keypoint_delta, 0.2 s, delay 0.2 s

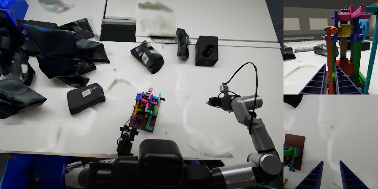R 441 1027 361, -20 90 40, 96 26 -10, 37. L -34 1115 293, 27 -18 94, 96 1 -28, 21. Camera 1298, 2 93 38, 100 -2 0

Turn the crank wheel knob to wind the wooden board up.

R504519498487466541478495513 L500500500505500499496500502
